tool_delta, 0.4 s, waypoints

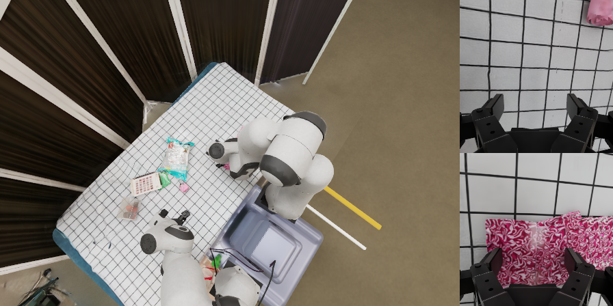R -15 1167 314, 12 98 16, 60 -21 77, 71. L -231 1111 -20, 16 96 21, 58 -26 77, 71. Camera 1190, 0 96 28, 100 0 0

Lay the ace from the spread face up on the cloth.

R494465497500500500501 L500500500500500500501
